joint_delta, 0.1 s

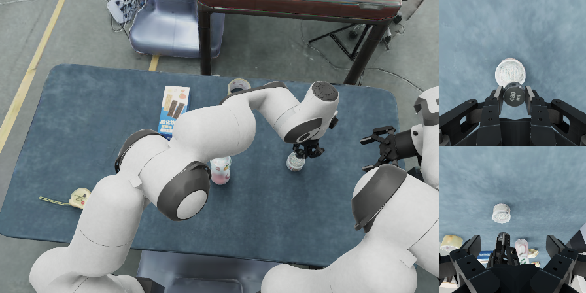R joints -32 15 -6 -116 34 101 -7, 455 -454 205, 2 65 -76, -100 4 1, 85. L joints -29 45 -23 -82 16 124 -59, 493 -281 123, -4 -4 -100, -64 -76 5, 28. Camera -22 -35 1162, 44 2 -90, 8 -100 1

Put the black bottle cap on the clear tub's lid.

R498505499501501504496501 L479516516522525492472472
